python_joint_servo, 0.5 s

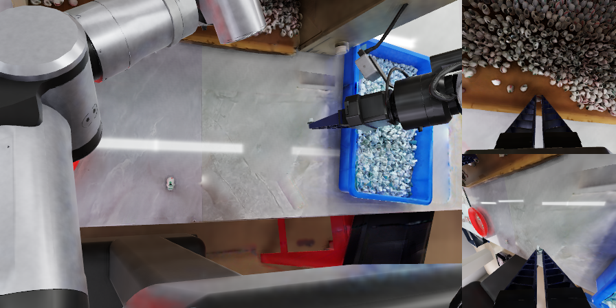R joints -22 -72 23 -103 -100 75 -73, 286 -250 103, -2 51 -86, 4 -86 -51, 12. L joints -70 19 -60 -62 42 73 19, 510 27 44, 40 2 -92, 19 -98 6, 12. Camera 155 200 715, 10 -40 -91, -1 -92 40
right.servo_j([-0.379, -1.257, 0.401, -1.803, -1.743, 1.301, -1.280])
right.gripper.move(0.012)
left.servo_j([-1.219, 0.336, -1.047, -1.089, 0.733, 1.267, 0.328])
left.gripper.move(0.012)

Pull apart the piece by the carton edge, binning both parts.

right.servo_j([-0.346, -1.422, 0.349, -1.658, -1.643, 1.400, -1.417])
right.gripper.move(0.000)
left.servo_j([-1.255, 0.256, -1.082, -0.948, 0.691, 1.261, 0.312])
left.gripper.move(0.025)
